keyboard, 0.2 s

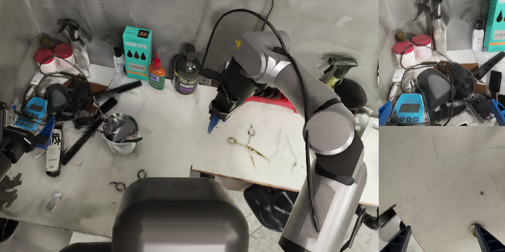R 157 774 456, -19 97 -15, 65 24 72, 67. L -334 737 435, 22 27 94, 97 2 -23, 101. Camera 863, 8 86 50, 100 -10 0

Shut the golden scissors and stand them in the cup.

R> d26 f12 w1 k1 e4 l5
